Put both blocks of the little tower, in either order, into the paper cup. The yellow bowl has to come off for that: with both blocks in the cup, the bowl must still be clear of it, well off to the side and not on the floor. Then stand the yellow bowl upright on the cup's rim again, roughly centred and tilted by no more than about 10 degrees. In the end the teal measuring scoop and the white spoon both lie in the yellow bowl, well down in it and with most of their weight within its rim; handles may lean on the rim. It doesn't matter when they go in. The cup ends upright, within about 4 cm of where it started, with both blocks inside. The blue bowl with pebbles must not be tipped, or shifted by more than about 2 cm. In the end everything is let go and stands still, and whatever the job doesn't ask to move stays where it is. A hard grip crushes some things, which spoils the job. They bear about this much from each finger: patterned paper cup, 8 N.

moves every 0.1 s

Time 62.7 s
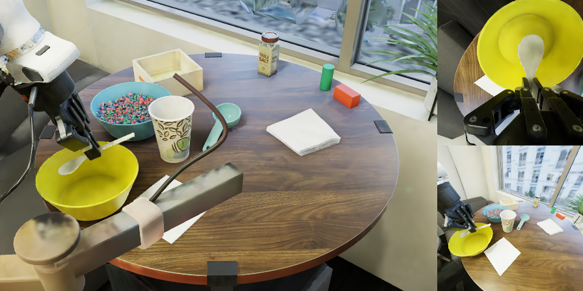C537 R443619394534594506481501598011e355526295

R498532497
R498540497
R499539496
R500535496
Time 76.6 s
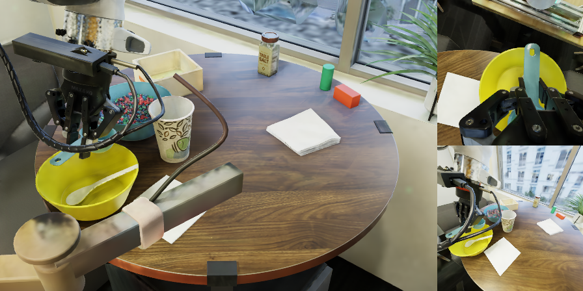C537 R437616390480591464408496539023e380523323

R500505498497501495490
R501504499497502495490
R501504500497502495490
R501503500497501495490
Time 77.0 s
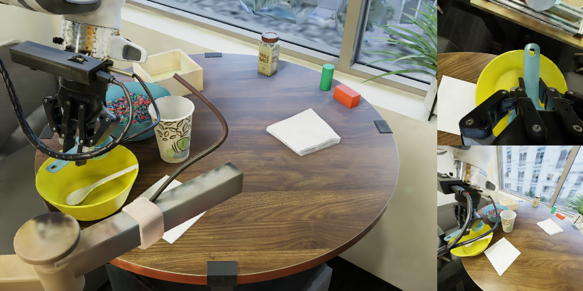C537 R435619389480591463408496539023e380523323

R502501501497501495490
R504498502497501495490
R506496502498501495490
R507495503498501495490
R507495503498501495490
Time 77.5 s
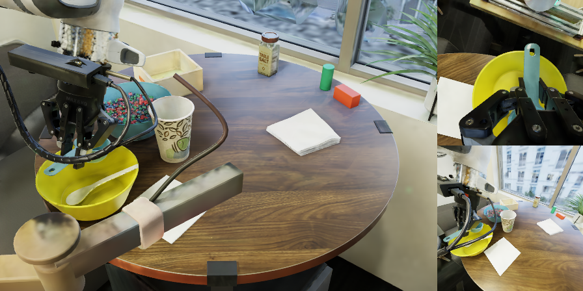C537 R435620389480590462408496539023e380523323

R507495503498501495490
R506496503498501495490
R505496503499501497490
R503497503
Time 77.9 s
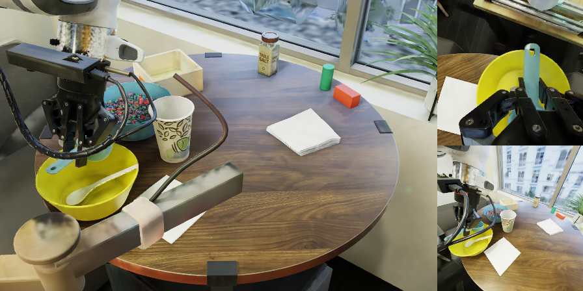C537 R436619389483591461408500540023e379523323

R502498502
hold
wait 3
R500511499
R501521499
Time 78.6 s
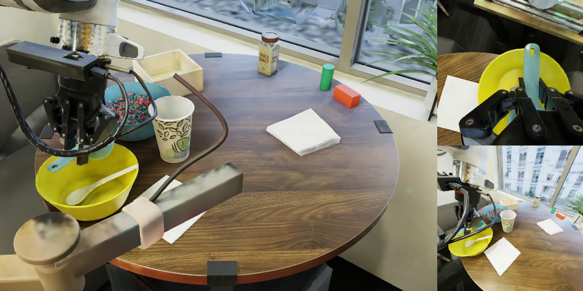C537 R436619389484591462408501540023e380523323

R501532498
R501540498
R500539497
R500535497
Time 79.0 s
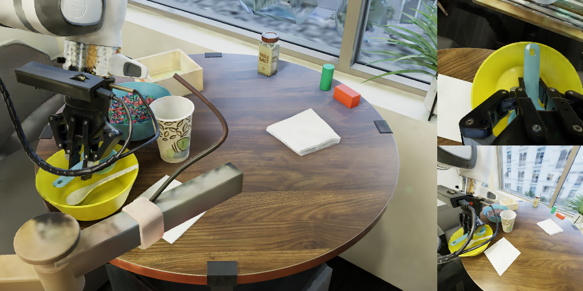C537 R436628390483590461408500540023e382524326

R501527497
R501520497
R501513497
R501508497
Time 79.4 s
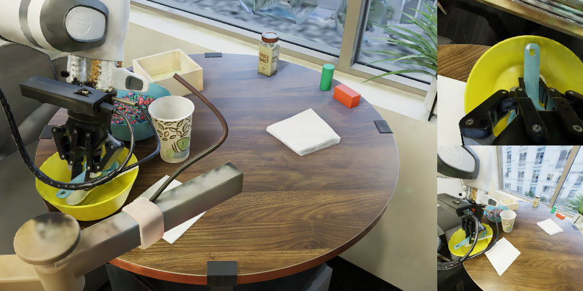C537 R436633390483590461408500540023e383524327

R501505497
R501505497
R501504497501500500514
R501503497500500500511
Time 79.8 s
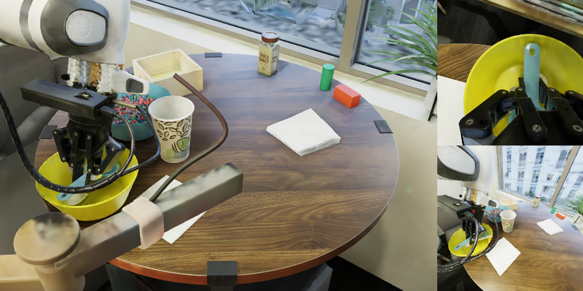C537 R436634389483591461408500540027e383524327

R500501498500500500511
hold
hold
hold
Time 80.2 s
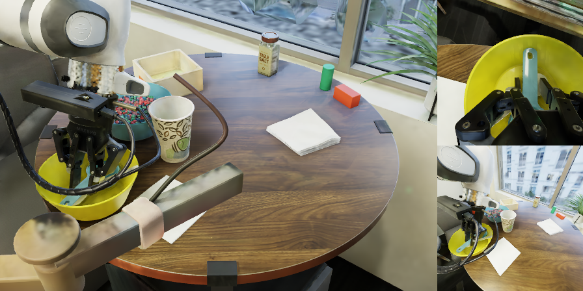C537 R436635389483590461408500540034e383524327

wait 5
R500487500500501498500
R500474500
R495465506501504490500
R490460511502507484500
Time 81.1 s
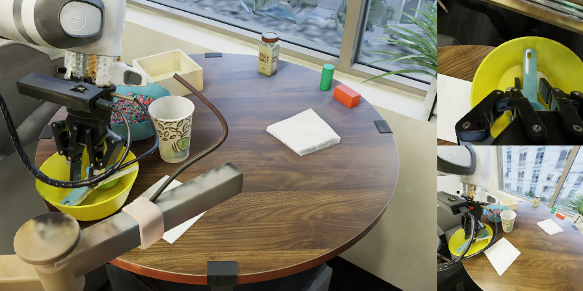C537 R437630390487592463410505542034e380523324

R480463521502509480500
R472470527503509478500
R468481530503509479500
R471490530503508481500
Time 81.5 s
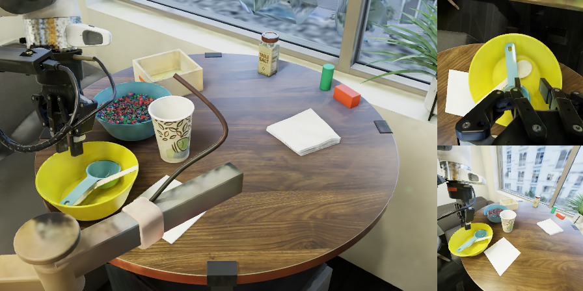C537 R430620399504594467416522550034e374523319

R476495526503507484500
R484499520502506488500
R487501517502505489500
R490501515502505490500
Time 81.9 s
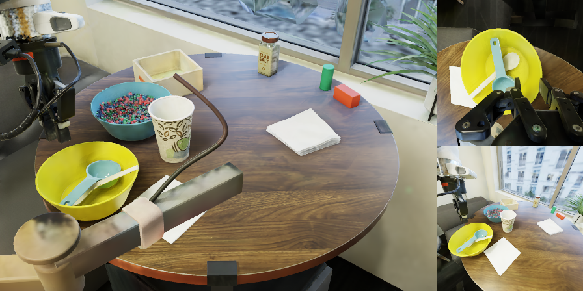C537 R425619405516594469423531556034e371522318

R490502513502505490500
R490502512501504491500
R491502510501504492500
R493502509501503494500
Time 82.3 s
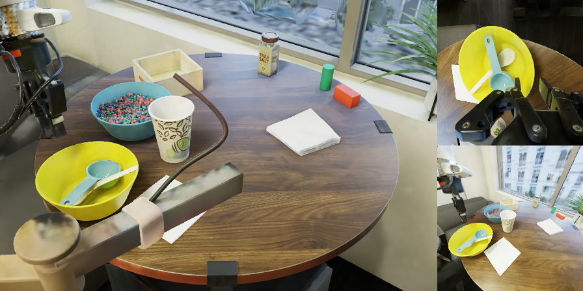C537 R422619408523593470429537560034e371522319

R494505508501503494500
R495507507502503493500
R495509506502503492500
R495508504501502494500
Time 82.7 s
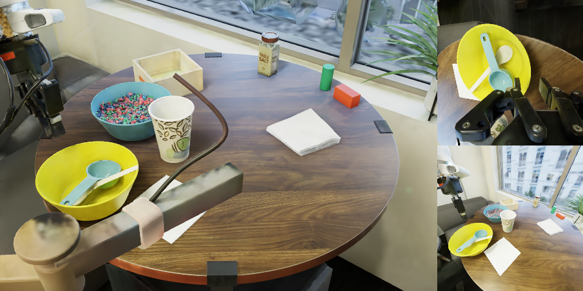C537 R422620410528592472433540562034e370523319

R496505503500501497500
R497503502
R498502502
R498502502
R498502502
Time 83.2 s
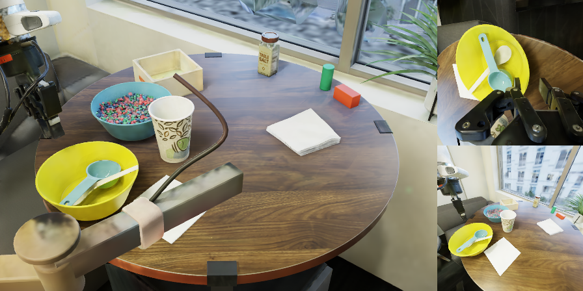C537 R421620410529591472434541563034e370523319

R498502502
R499502502
R500502501
hold
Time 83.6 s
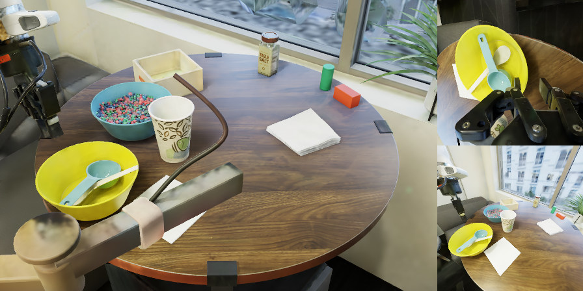C537 R421621410530591472434541563034e370523319

hold
hold
hold
hold
hold
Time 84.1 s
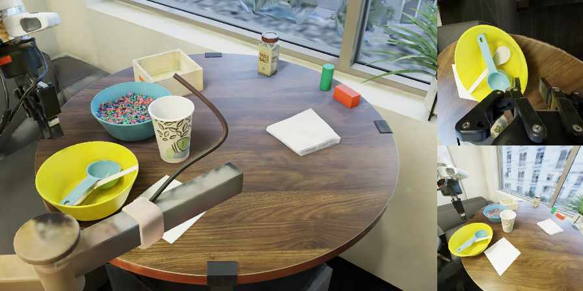C537 R421621410530591471434541563034e370523319

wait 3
R503510498
R507522495
R509531491
R510536488
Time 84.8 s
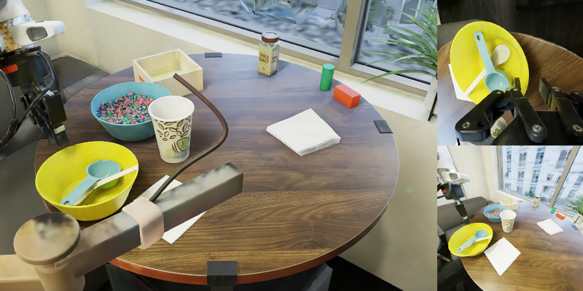C537 R423626410530591472434541563034e371523321

R508530488
R506523490
R503513492501501500487
R502506494501501500487
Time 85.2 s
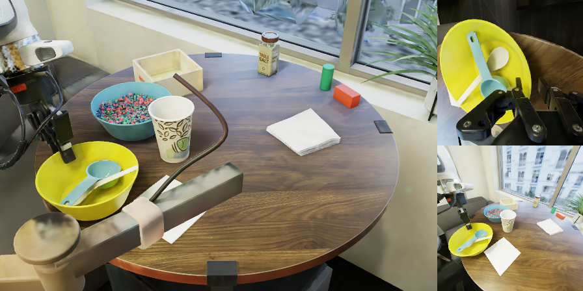C537 R425633408530591471434541563027e372523322

R501502495501500500491
R501501496
R501501495
R501501495
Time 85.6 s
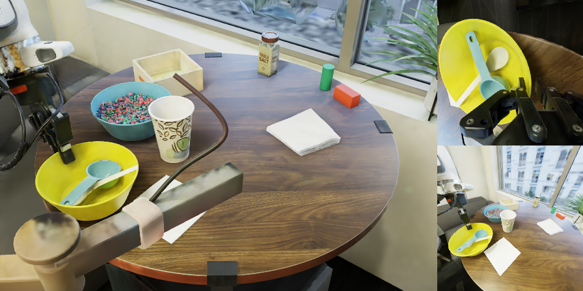C537 R425634408529591471434541563022e372523322

R500500495
R499499496
R498498498
R498498499
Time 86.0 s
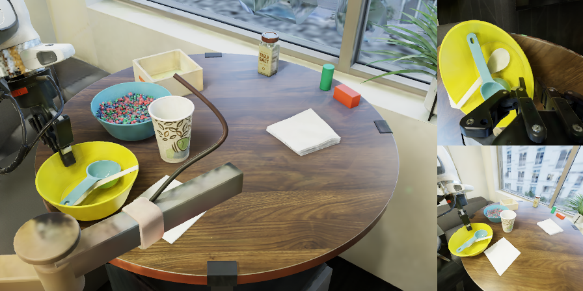C537 R425634407529591472434541563022e372523322

R499498499500500499478
R500499499500500500478
R500500500500500500481
R500500500499500500490
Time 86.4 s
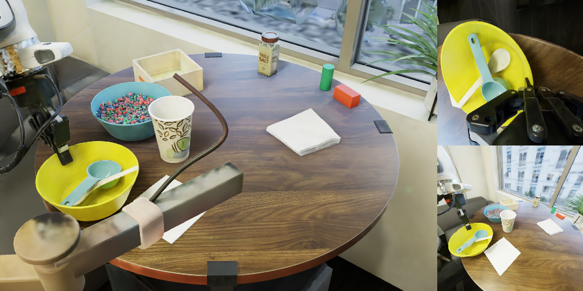C537 R425633407530591472434541563003e371523321

hold
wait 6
R499487500
R500472500
R502449503
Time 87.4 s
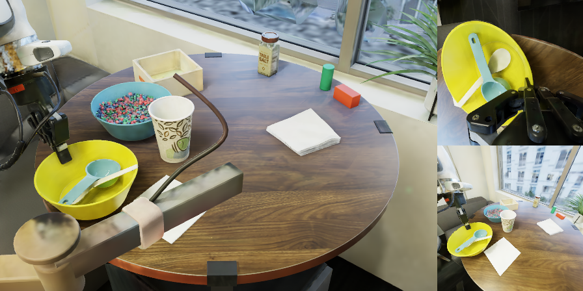C537 R425631406531591470435543563003e371523320

R504428506
R510418513
R515416519
R522434525502500503497
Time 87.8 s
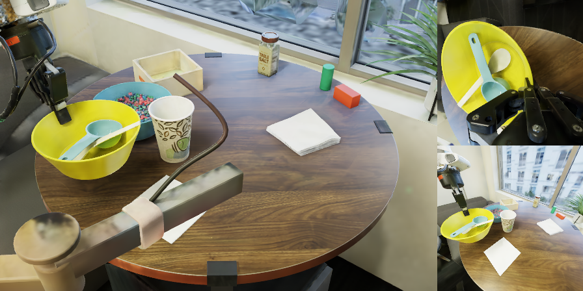C537 R429609410533590471435544563003e370523318

R526452529501500503497
R530468532500500504497
R525481527499500504497
R529489530499500503497
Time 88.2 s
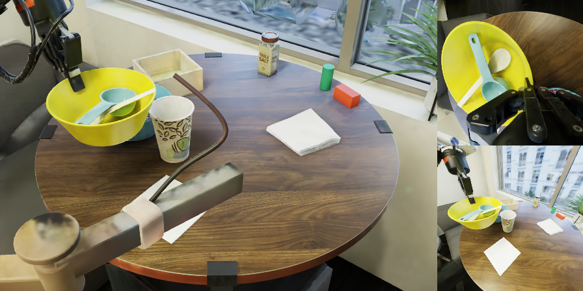C537 R435599417531591472435542564003e374523324

R533492533
R537492536
R532492530
R534493531
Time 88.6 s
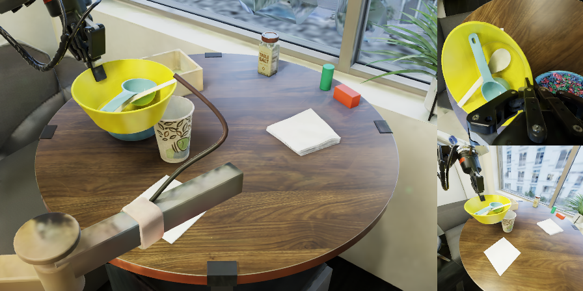C537 R443599425530591472435541564003e380525333

R533493530
R533493530
R530494527
R526494523
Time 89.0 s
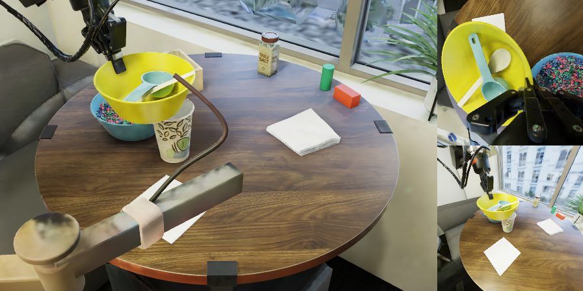C537 R451599432530591472435541564003e385528340

R522495519
R519495516
R517495513
R516495511
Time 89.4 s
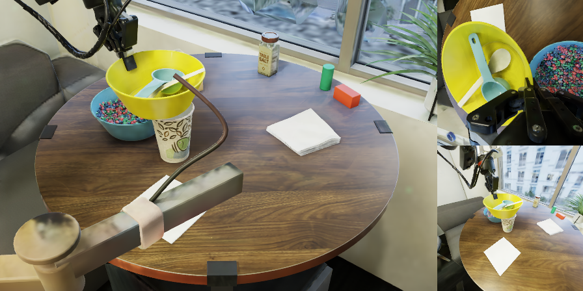C537 R455600437530591472435541564003e389530345

R515495509
R514495509
R514495508
R512495507
